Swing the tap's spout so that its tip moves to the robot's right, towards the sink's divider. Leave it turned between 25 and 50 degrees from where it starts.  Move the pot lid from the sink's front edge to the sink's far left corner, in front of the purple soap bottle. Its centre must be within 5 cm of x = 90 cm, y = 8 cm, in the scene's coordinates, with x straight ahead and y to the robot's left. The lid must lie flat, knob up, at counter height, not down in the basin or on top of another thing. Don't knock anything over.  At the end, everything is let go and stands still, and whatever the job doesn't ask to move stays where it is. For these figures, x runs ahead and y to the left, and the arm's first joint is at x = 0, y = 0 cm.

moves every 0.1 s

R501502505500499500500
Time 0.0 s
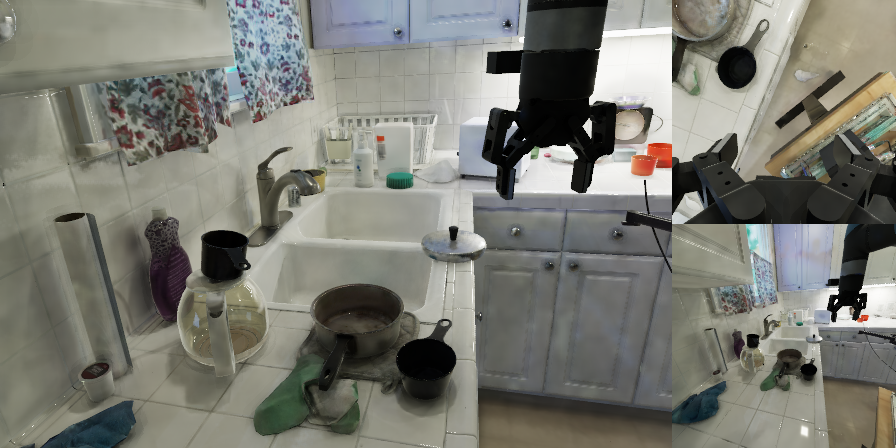C521 R558549380498600500599502513085

R502504510501497501500
R504509525502493502500
R506514539504489503500
R510522559505484504500
R513527575507480505500
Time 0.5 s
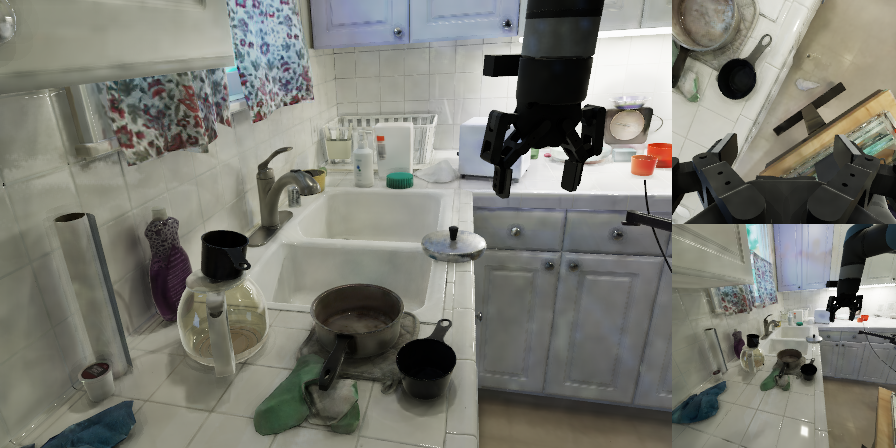C521 R559552389496600503598504521085

R515532587508476506500
R517535595509474506500
R518537600509473507500
R518538602509472507500
R518539603509472507500
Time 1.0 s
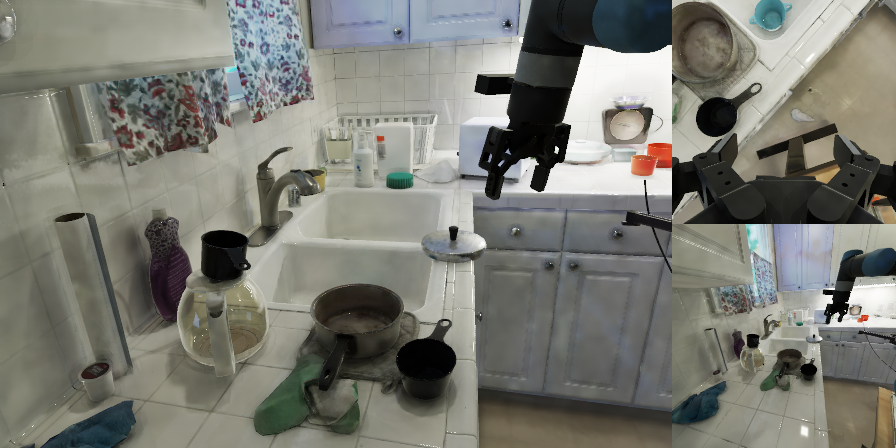C521 R563561417487599510588507547085

R519539603510472507500
R518538603510471507500
R517538604510471507500
R515538604510471507500
R514538604510472507500
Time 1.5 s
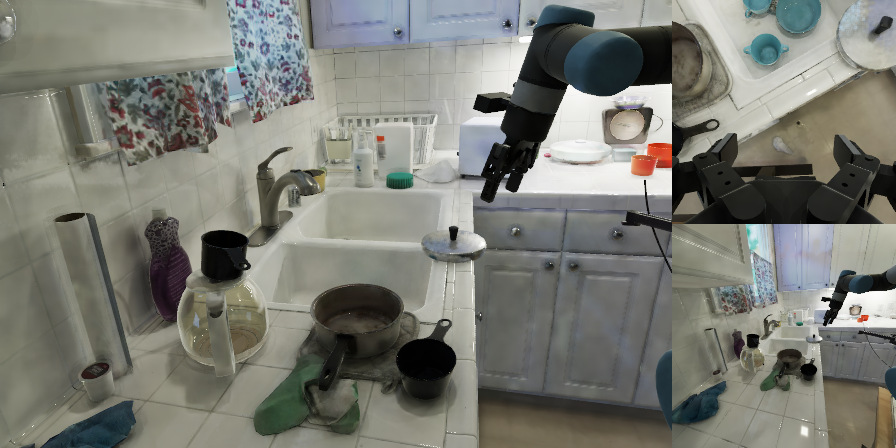C521 R568572448476596514569506572085

R511538604509473507500
R509539604509475507500
R506539604508477506500
R504539603507478506500
R502536593506481505500
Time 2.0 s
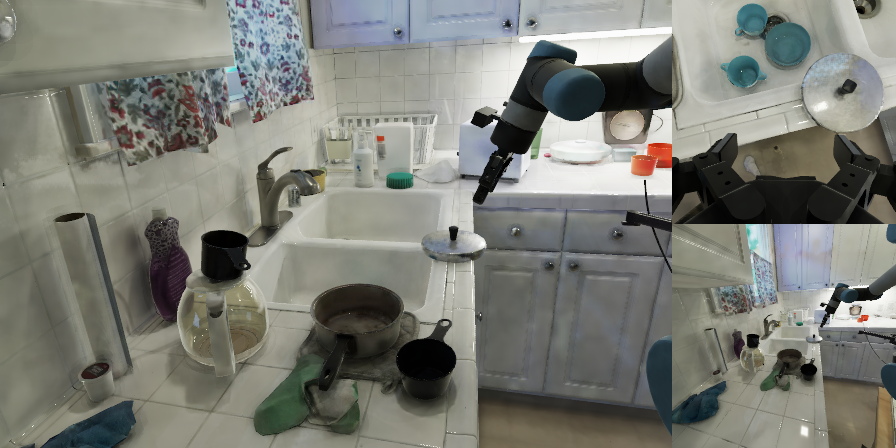C521 R571583480466593516548503588085

R500533583506484504500
R499526564504488503500
R499521548503491503500
R500514531502494502500
R500510518501496501500
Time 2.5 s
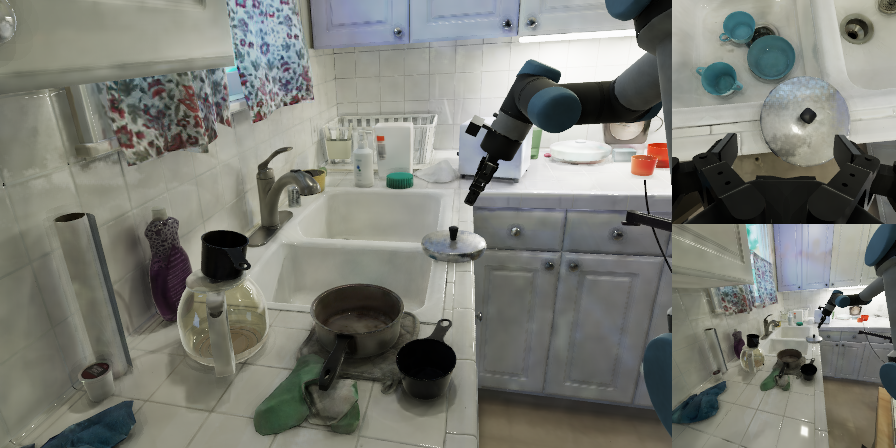C521 R571589498461591516537500593085

R500506509
R500505504
R501504501
R500503500
R500503499
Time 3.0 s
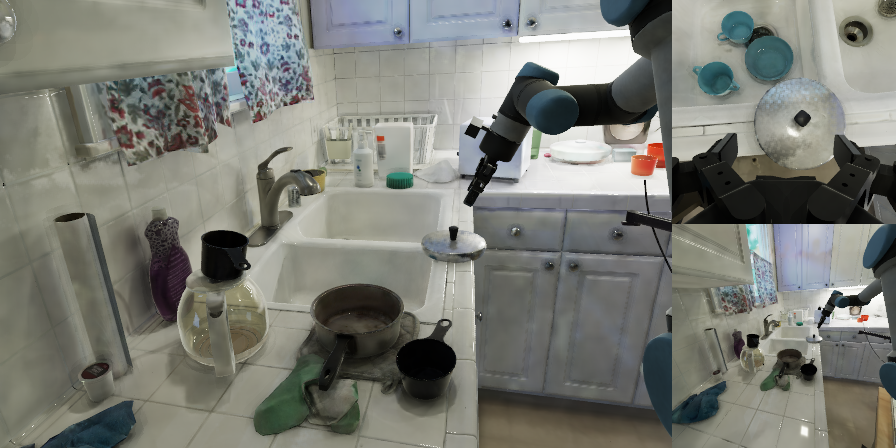C521 R571590500461591515535499594085

R500502499
hold
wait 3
R500502501500503500500
R499504501500505500500
R497509504500512500492
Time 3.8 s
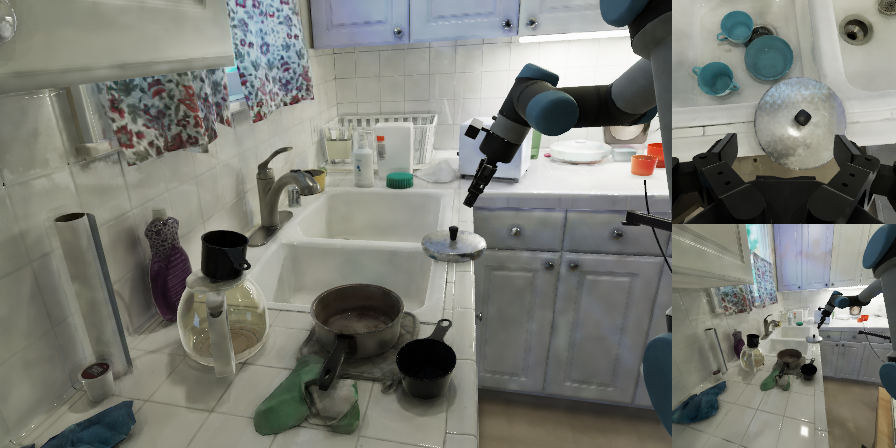C521 R571591500461591516537500593085

R495514507500518500492
R492520510500525500485
R491524512500530500485
R490527513500533500483
R489529513500535500485
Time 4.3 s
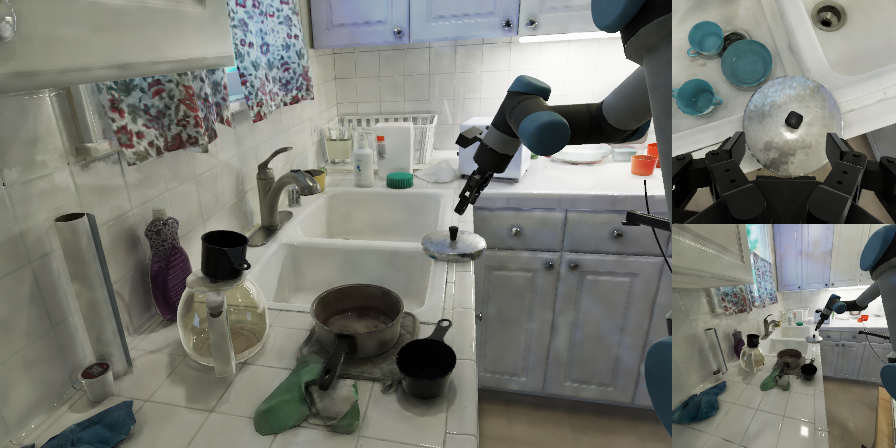C521 R569597503466591525559500580071

R489529513500536500483
R489529513500536500485
R490527512500532500486
R491524511500528500488
R491525510501520500489
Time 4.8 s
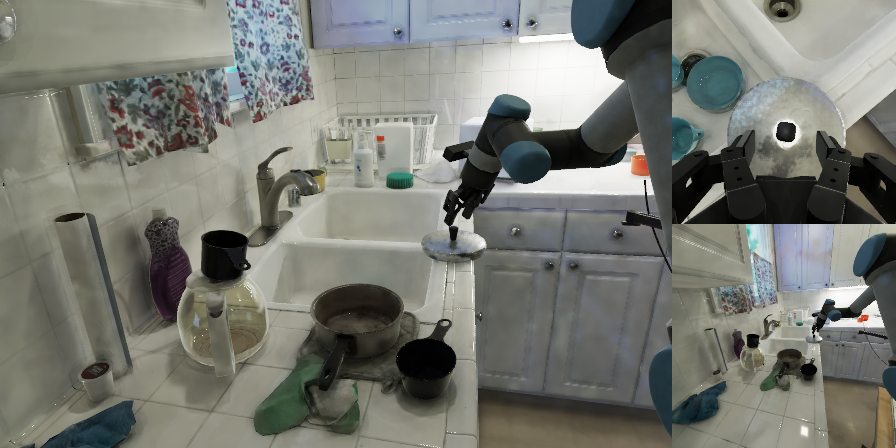C521 R566605507477591535583500555053

R492526510501513500491
R492524510501507500491
R493523510501503500492
R494516508500501500491
R496510506500500500492
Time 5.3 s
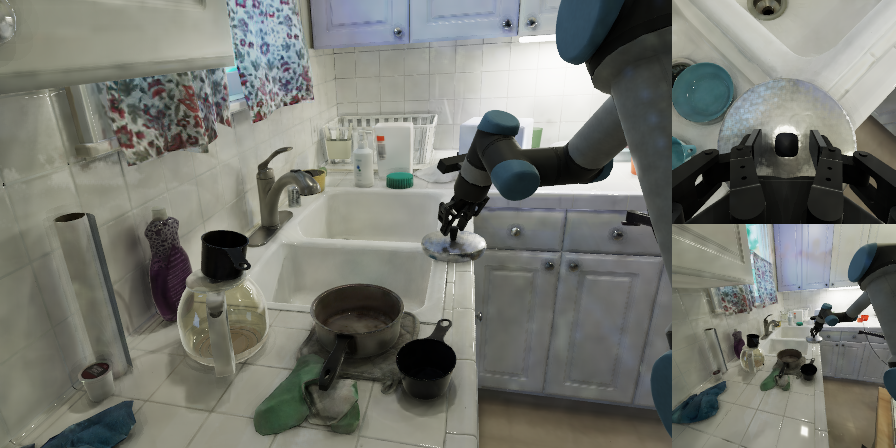C521 R565612510480591537588500548043

R497505504500500500460
R498501502500500500460
R498499501501500500461
R498499501501500500462
R498499501501500500474
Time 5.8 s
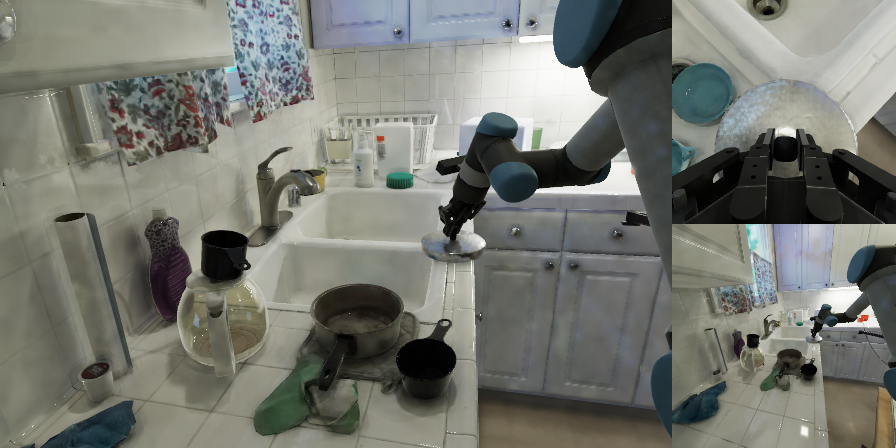C521 R564613510479591537588500548020

R499499500500500500481
R500499500500500500481
R500499500500500500481
R499493500
R498488500
R491473498
R483458497
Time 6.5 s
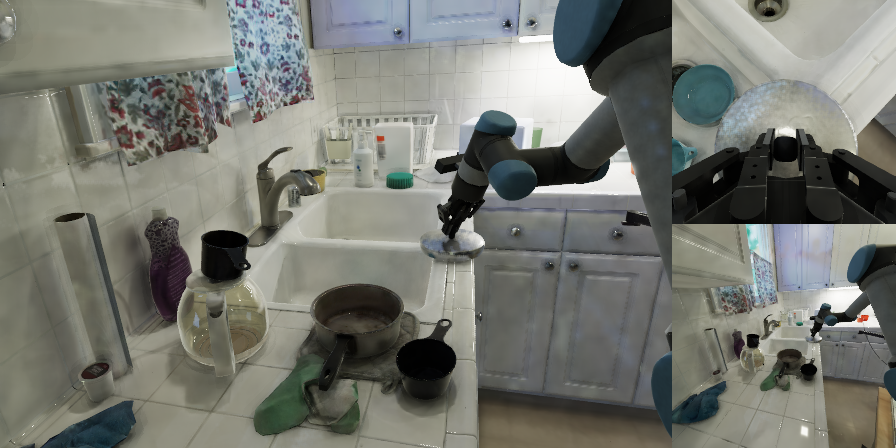C521 R563611510479591537588500548020

R468455491500492500490
R454456487500483500490
R434466479500472500490
R418476472501463500490
R405483467501458500490
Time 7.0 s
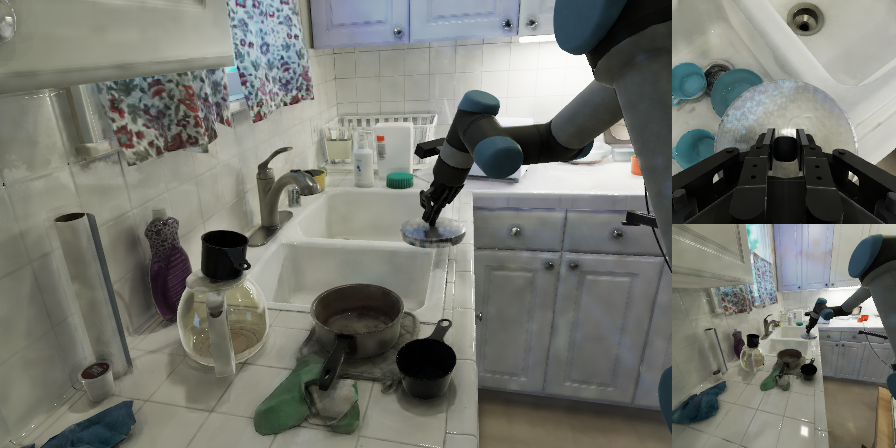C521 R548601506473591531576500565020

R397488464501455501490
R393491462501453501490
R392495461500452501490
R391498459500452500490
R392499458500452500490
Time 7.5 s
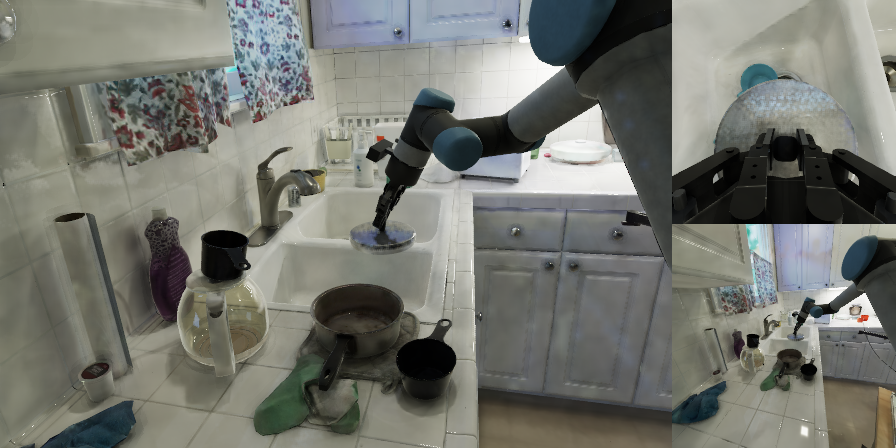C521 R519599496462591518542500591020

R392501457500463500490
R392502457500474500490
R392504456500484500490
R393505455500492500490
R402505458500496500490
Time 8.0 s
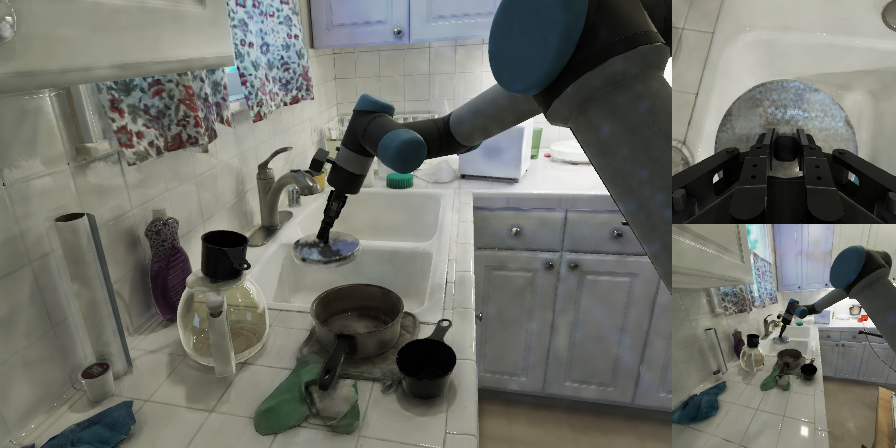C521 R483599483458591505511500599020

R411506462
R431505470
R448504478
R467502486
R480501492
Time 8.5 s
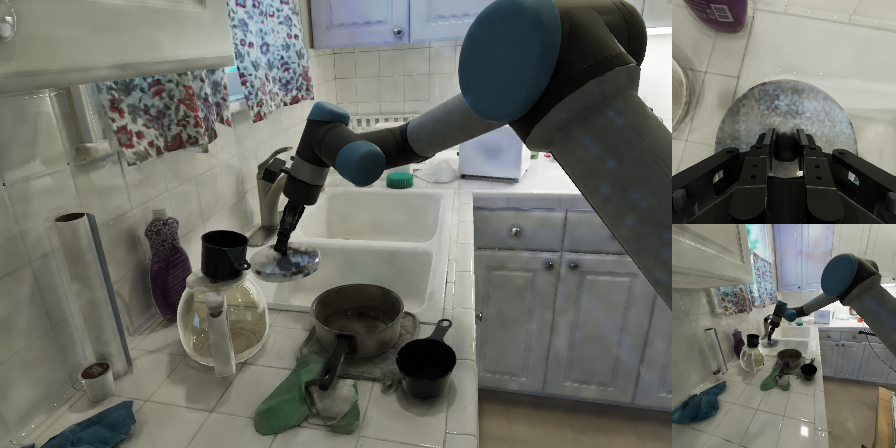C521 R464601474458591504510500599020

R490501496
R495501498
R498501499
hold
hold
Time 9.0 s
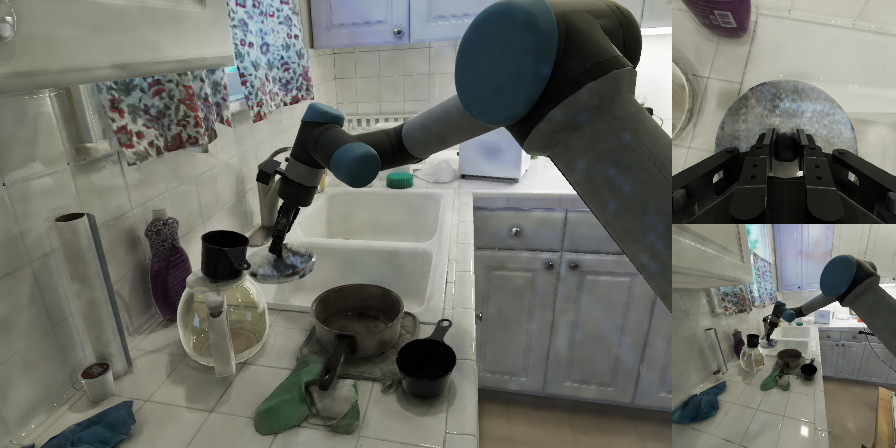C521 R461601473458591504510500599020

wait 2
R496501498
R491502496
R478506490
R466510484
R453514478
R444517474
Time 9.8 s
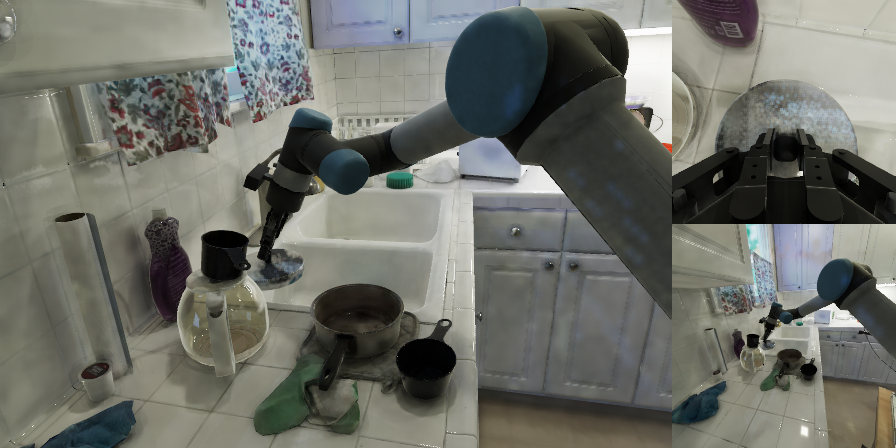C521 R454603470458591504510500599020

R447518475
R452519477
R464520482
R474520487
R483520492
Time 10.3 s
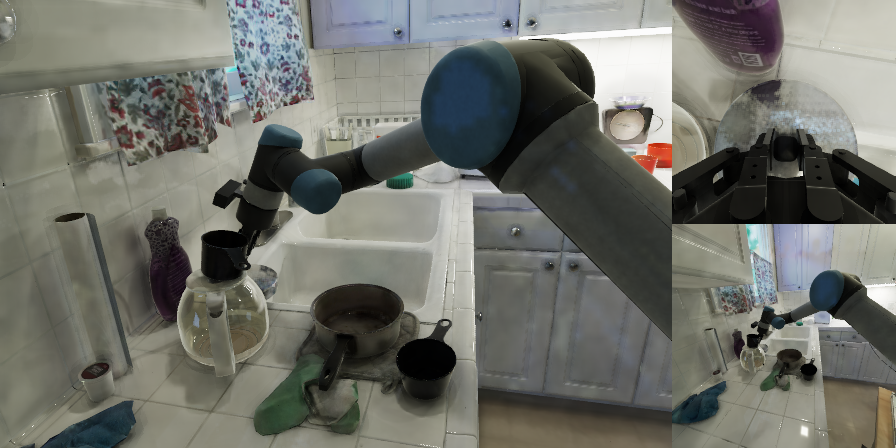C521 R441608464458591504510500599020

R490519495
R494514498
R497510499
R499505500500500500523
R500502500500500500523
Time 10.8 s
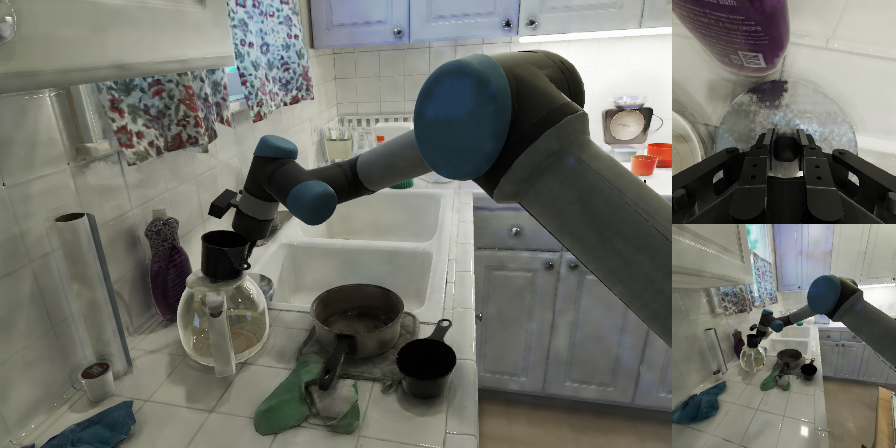C521 R439613463458591504510500599020

R500501500500500500523
R500500500500500500523
R500500500500500500519
hold
hold
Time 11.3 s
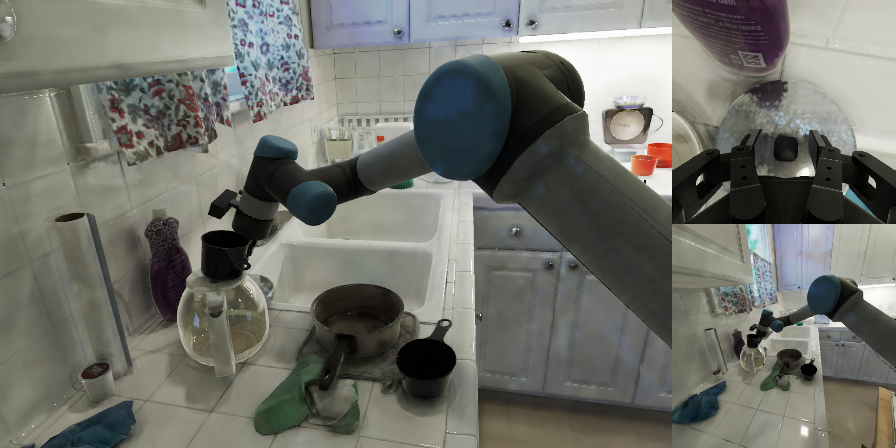C521 R439613463458591504510500599043

hold
R501495500
R502490500
R506476502
R510462503
R520446510501503503505
R528435517501505506505
R542431528503511511514
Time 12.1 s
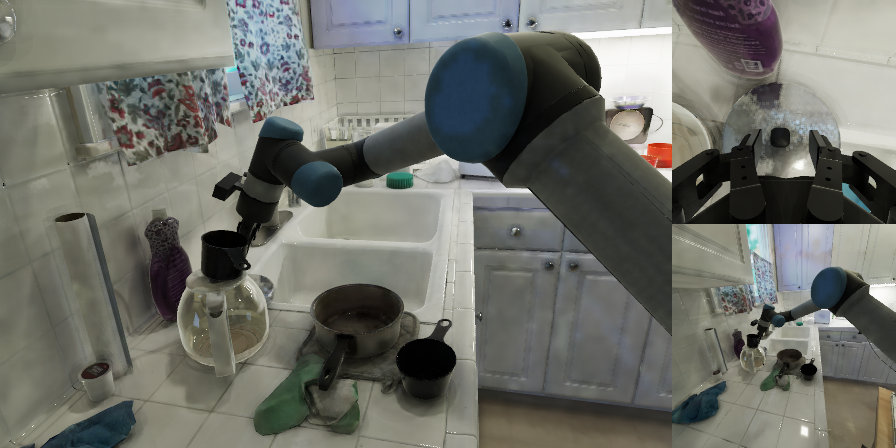C521 R443603465457590505512500599045

R553431538504515515514
R561433547505518519520
R567436553505520521519
R570441558506521521520
R572446562506521520518
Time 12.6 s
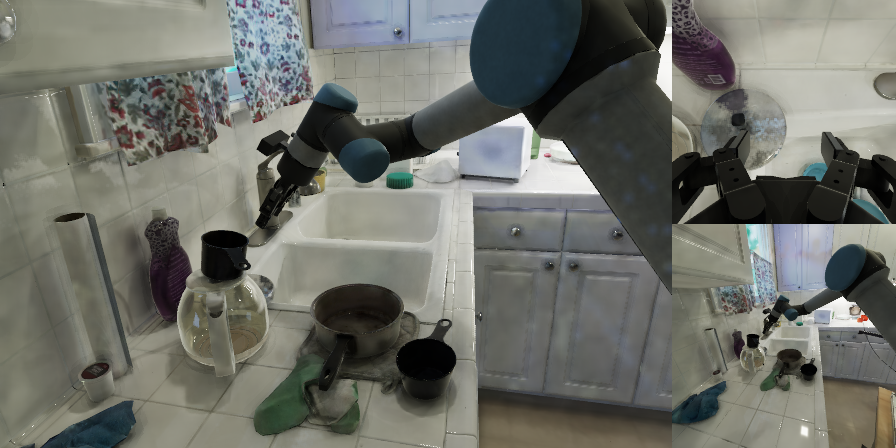C521 R458586477445582517528499596064

R571453566506519519517
R570458568507518517514
R563466564506515514512
R556472559506513512510
R544478546505510509506
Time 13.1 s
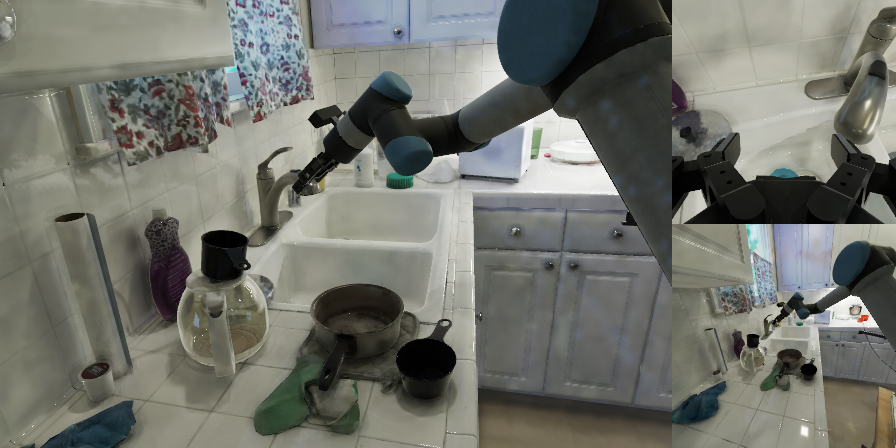C521 R478575497436569533546500589081

R533483535504507507500
R522489522502505505500
R514494513501503503500
R508498507
R504500503
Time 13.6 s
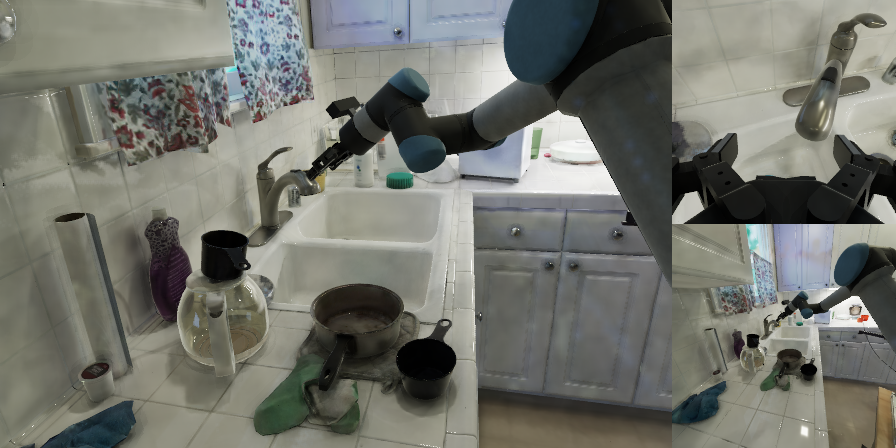C521 R486570505434564539551500586085

R503501501
R502501501
hold
hold
hold
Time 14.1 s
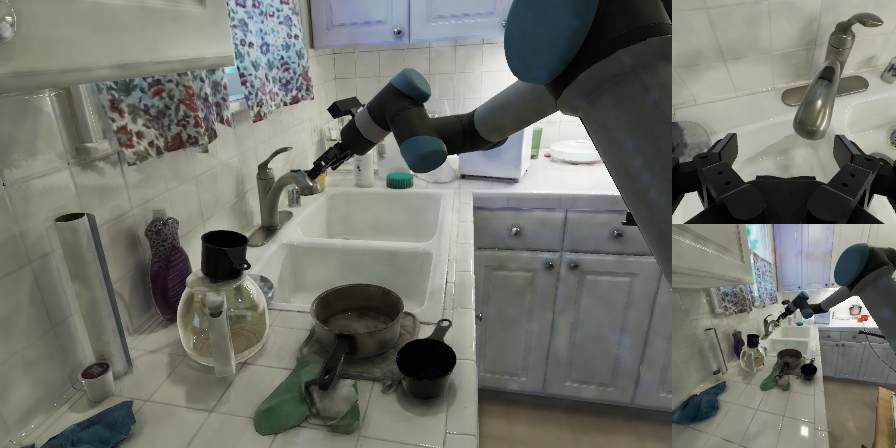C521 R486570505434564539552500586085

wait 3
R498503504
R497506509
R494515522
R491522535
R485529541
R480534543
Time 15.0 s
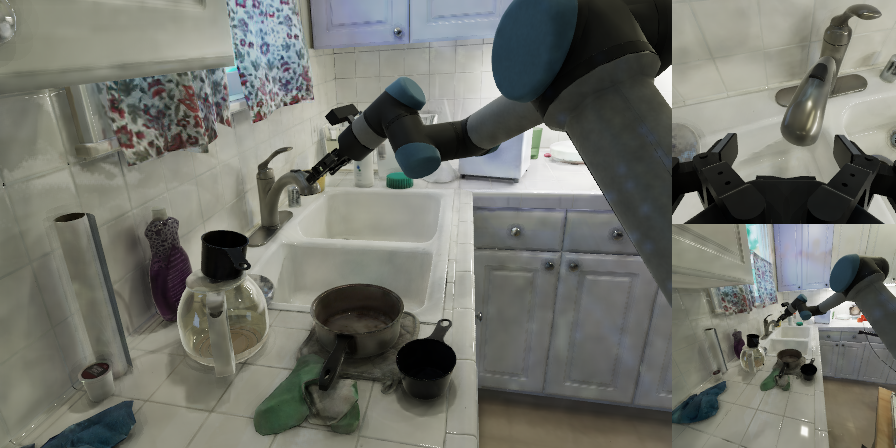C521 R485575511434564539552501586085

R475535539
R471535534
R480528530500501500500
R490521528500502500500
R503513527500503500500
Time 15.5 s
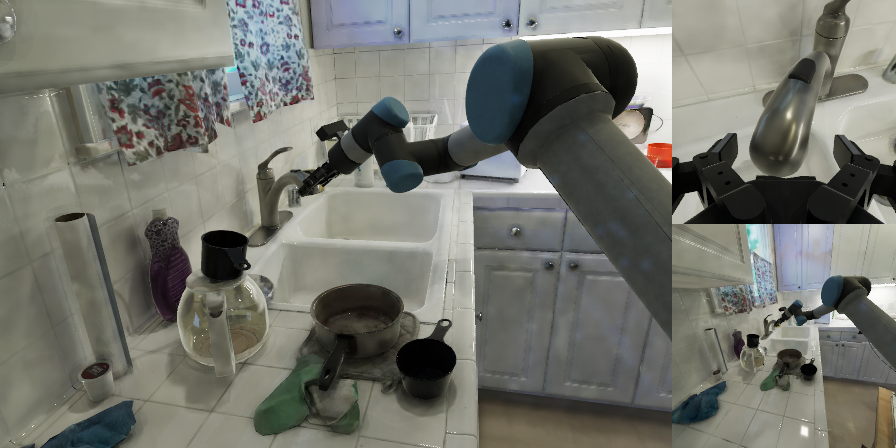C521 R479585523434564540552501585085

R512507526501504500500
R520503529501506500500
R526501532501507500500
R529500539500508500500
R532499545500508500500
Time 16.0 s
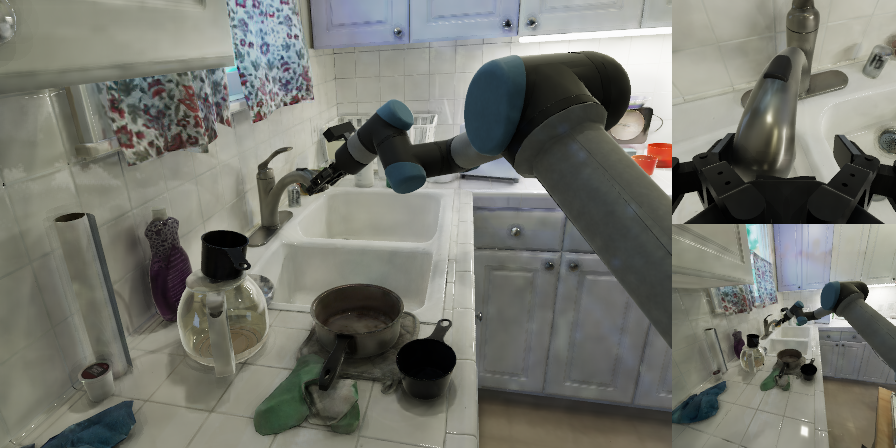C521 R483587530436564543556501583085

R531498550500509500500
R531498553500509500500
R528498555500509499500
R525498556500509499500
R520499549501508500500
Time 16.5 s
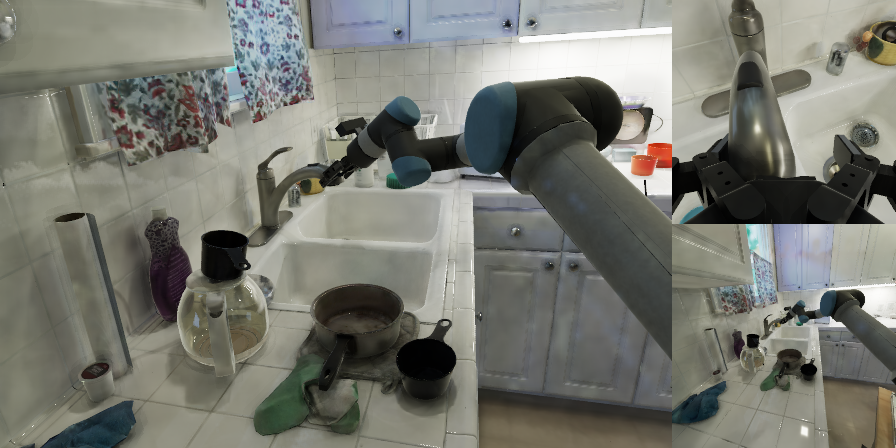C521 R492587545441565548563501577085

R515499541501507500500
R510499528501505500500
R506499517500503500500
R504498510
R502498505
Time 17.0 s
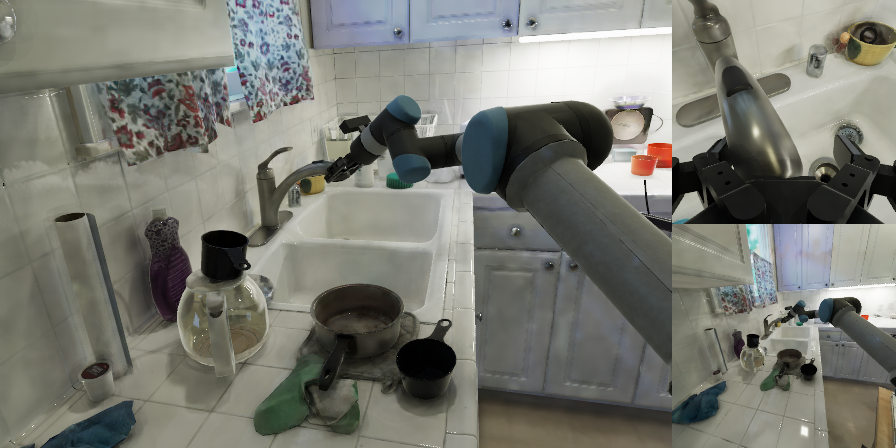C521 R496587555443564551568500574085

R502498503
R501498502
R501498501
hold
R503496497
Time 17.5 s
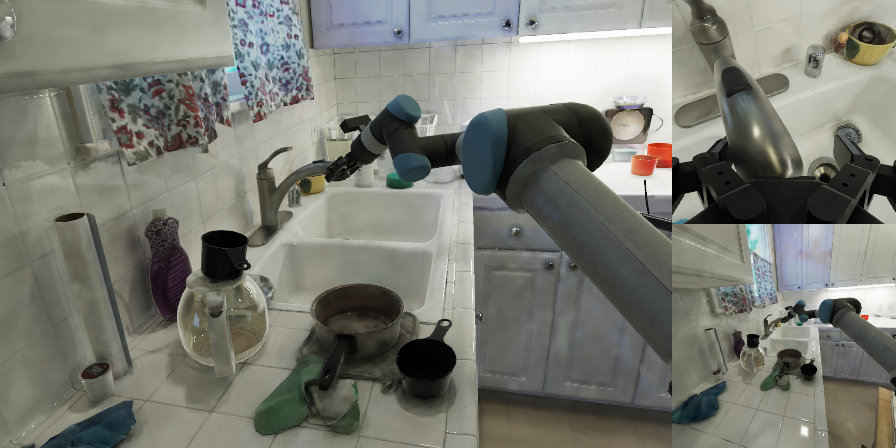C521 R496587556444565551568501574085

R505493493
R512484484
R517475475
R527462465
R535453457
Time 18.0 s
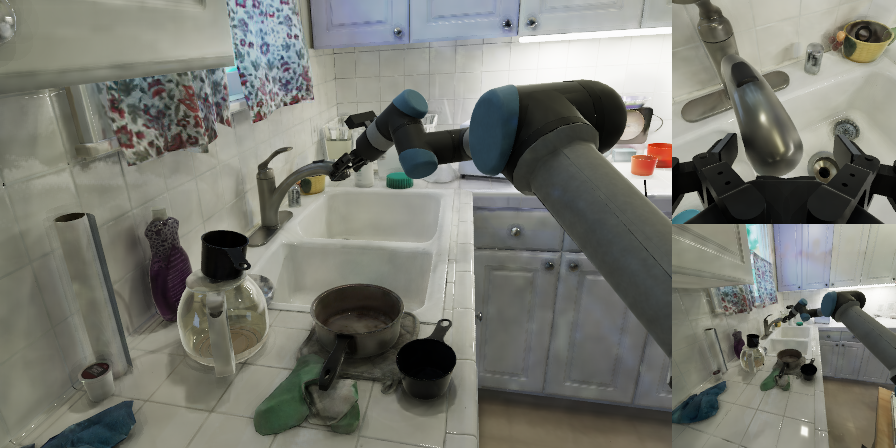C521 R500583551444565551568501573085

R538449456
R538449456
R531458464
R524466471
R515476480
